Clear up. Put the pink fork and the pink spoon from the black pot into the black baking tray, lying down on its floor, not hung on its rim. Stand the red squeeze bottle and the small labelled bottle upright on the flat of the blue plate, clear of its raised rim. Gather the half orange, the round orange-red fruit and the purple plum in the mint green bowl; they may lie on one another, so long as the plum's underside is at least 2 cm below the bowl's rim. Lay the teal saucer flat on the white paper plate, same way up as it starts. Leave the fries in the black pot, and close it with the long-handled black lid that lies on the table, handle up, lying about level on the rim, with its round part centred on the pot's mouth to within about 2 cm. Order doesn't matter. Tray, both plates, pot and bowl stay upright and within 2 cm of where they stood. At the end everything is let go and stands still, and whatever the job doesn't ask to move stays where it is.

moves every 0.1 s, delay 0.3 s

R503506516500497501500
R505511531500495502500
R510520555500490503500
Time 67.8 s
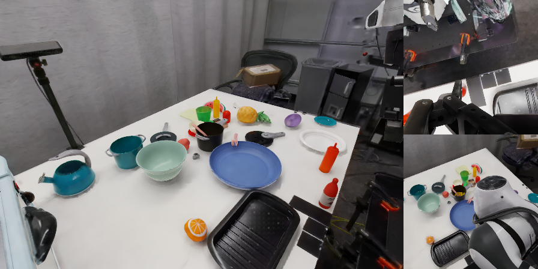C532 R584547323515597479418500443088e679463282

R513527572499486504500
R515531581499482505500
R515533584499479506500
R514533583499476506500
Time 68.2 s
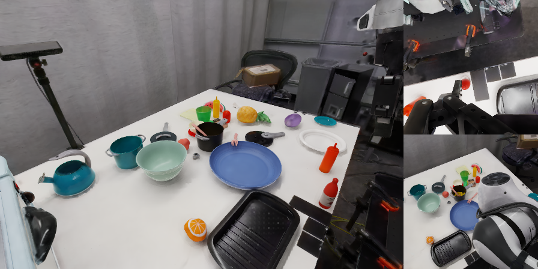C532 R586549332514597481422499438088e677462284

R514533583500474506500
R513532583500472506500
R512530585501471506500
R511529586501470506500
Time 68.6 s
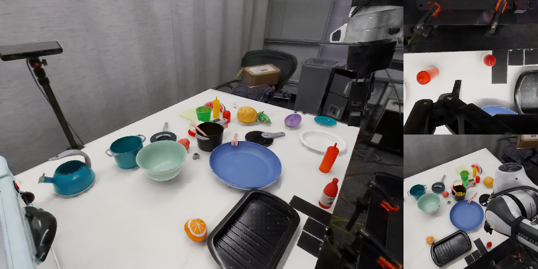C532 R590559357511598483436494423088e670458292

R511529588501469505500
R512529589502469505500
R512530591502469504500
R513531591503469504500
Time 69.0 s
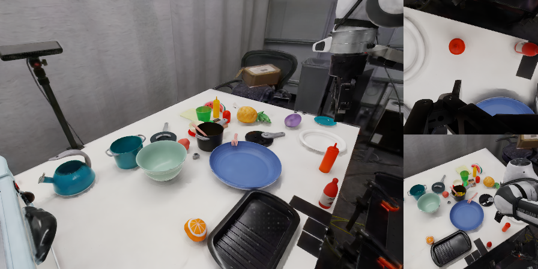C532 R595568381507599488461491408088e661455304

R513531592503469503500
R511532591503470503500
R509532591502472504500
R509532592502473503500
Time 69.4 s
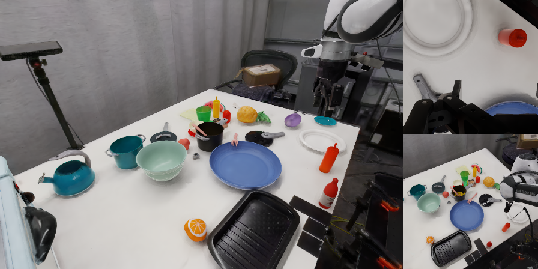C532 R600577406505600493491493401088e650456319

R510533594502475503500
R510533594502477502500
R509533593502479502500
R505529580502484502500
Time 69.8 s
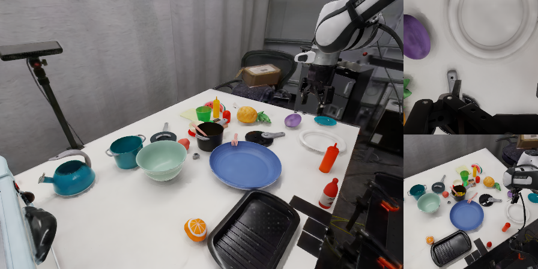C532 R604585430502600496520496402088e638461335

R501525567502487502500
R497516543501492502500
R494508525500495502500
R493502513499497502500
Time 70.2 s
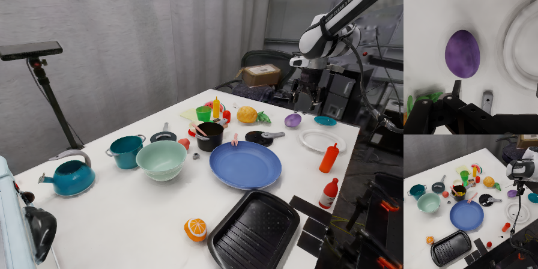C532 R609594454502600499538499407088e631471351

R493498506
R495497503
R496498501
R498499501
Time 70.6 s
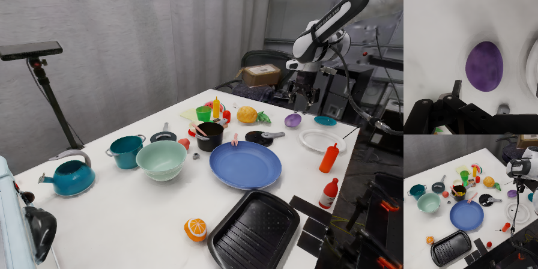C532 R609598462502600501542500409088e628476358

hold
hold
hold
hold
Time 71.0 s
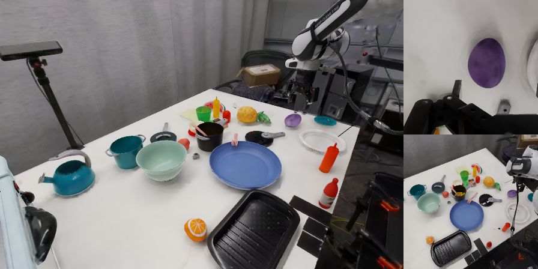C532 R608597463500600500543500410088e629477358

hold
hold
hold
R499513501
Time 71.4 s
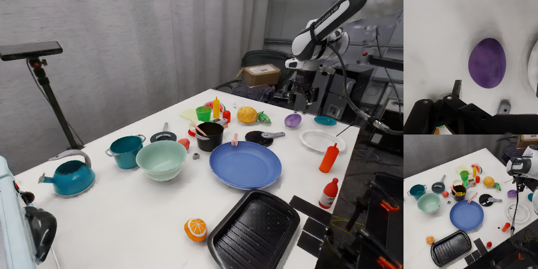C532 R608597463500600499543499410088e628477359

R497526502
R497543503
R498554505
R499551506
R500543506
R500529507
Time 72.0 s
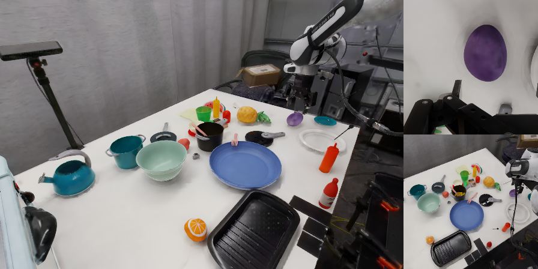C532 R607604462500600498543498410088e627480361

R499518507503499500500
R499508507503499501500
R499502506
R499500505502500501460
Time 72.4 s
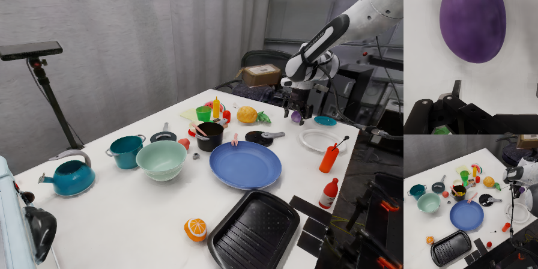C532 R608617462501600497543497410088e625486366

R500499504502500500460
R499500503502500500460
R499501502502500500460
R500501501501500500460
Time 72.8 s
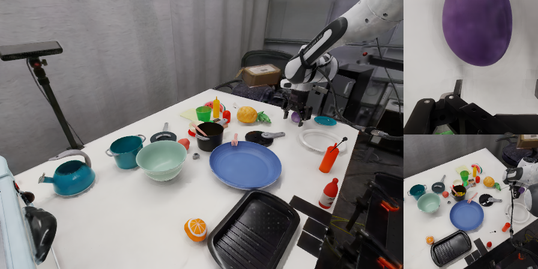C532 R607619463500600498543498410080e625487367

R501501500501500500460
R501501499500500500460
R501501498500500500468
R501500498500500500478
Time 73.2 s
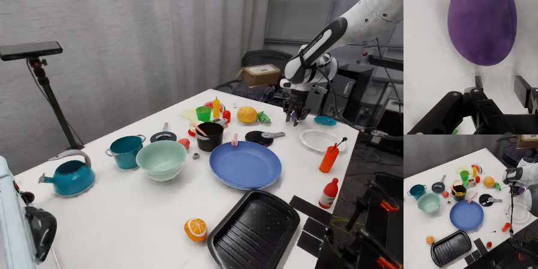C532 R607618464500600499544500410038e625487367

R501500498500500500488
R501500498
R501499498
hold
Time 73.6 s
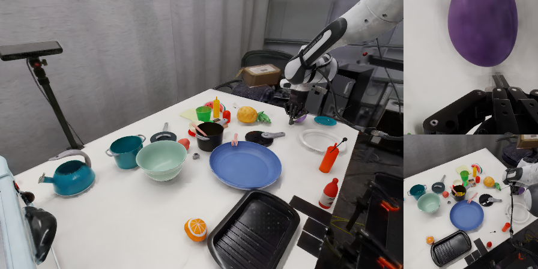C532 R607619464500600500543500410001e625487367

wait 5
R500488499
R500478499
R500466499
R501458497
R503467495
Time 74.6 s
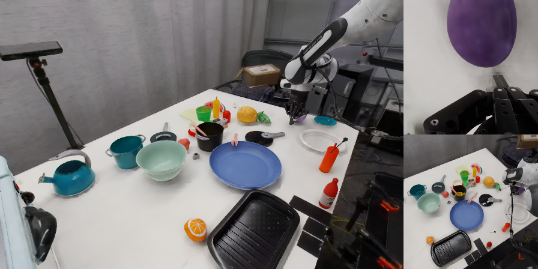C532 R607618464500600500543500410001e625486366

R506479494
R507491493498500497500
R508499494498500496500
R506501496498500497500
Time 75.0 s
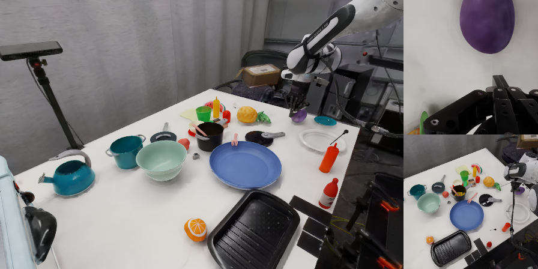C532 R605608465497600501544503410001e627482364

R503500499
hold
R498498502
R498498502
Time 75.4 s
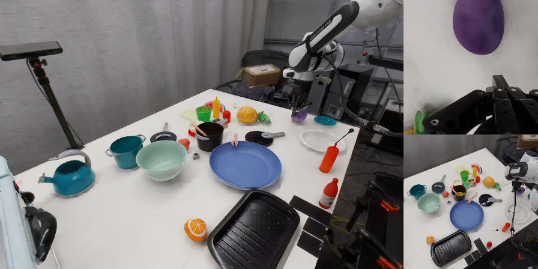C532 R608607463499600499545500411001e628481363

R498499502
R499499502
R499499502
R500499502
